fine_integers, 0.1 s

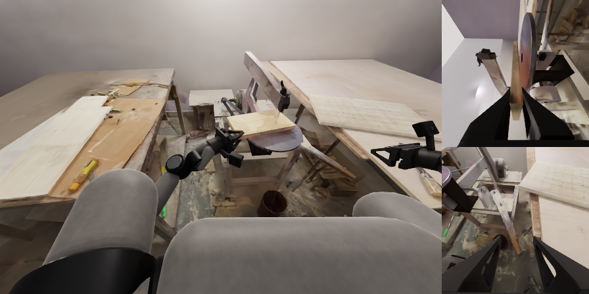R 412 -532 -3, 82 16 -55, 19 -98 0, 59. L 466 -17 26, 55 -83 -3, -3 1 -100, 17. Base. Camera 65 60 377, 69 -1 -72, -1 -100 0
41155,-53158,-335,-26770,-2588,-14393,5902,46552,-1723,2626,-5963,19210,-18769,1743,0,0,0

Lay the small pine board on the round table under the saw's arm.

41161,-53149,-336,-26775,-2591,-14392,5970,44779,-3794,2199,-5371,19685,-19110,32,6,0,0
